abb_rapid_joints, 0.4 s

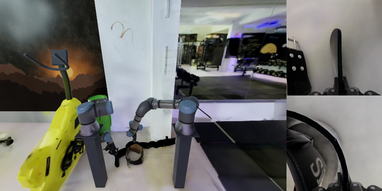R joints -33 -192 -53 -33 90 -24, 461 80 86, -9 -12 -99, 98 -17 -7, 9. L joints -64 -196 -106 6 78 -151, 244 297 84, -29 -37 -88, -5 93 -37, 10. Camera -740 -78 1212, 94 2 -34, 2 -100 -2
T_ROB_R: MoveAbsJ [-33.3,-192.3,-52.5,-33.5,90.5,-24.2], vmax, fine, tool0;
T_ROB_R: g_MoveTo 8.9;
T_ROB_L: MoveAbsJ [-64.0,-195.8,-106.0,6.0,78.3,-151.3], vmax, fine, tool0;
T_ROB_L: g_MoveTo 10.1;

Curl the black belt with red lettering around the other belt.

T_ROB_R: MoveAbsJ [-33.3,-192.3,-52.5,-33.5,90.4,-24.2], vmax, fine, tool0;
T_ROB_R: g_MoveTo 0.0;
T_ROB_L: MoveAbsJ [-61.5,-197.4,-107.1,9.8,75.8,-157.0], vmax, fine, tool0;
T_ROB_L: g_MoveTo 0.0;
